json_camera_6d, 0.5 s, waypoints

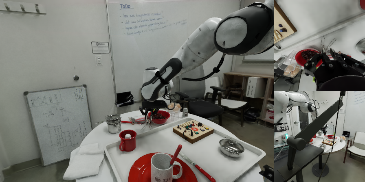R 79 180 879, 1 89 46, -100 4 -7, 25. Camera 480, -4 -97 -26
{"arm": {"position": [0.079, 0.180, 0.879], "rotation": [0.079, 0.456, -0.887, -0.997, 0.042, -0.068], "gripper": 0.025}}

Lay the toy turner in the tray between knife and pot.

{"arm": {"position": [0.098, 0.247, 0.883], "rotation": [0.062, 0.419, -0.906, -0.998, 0.056, -0.042], "gripper": 0.025}}
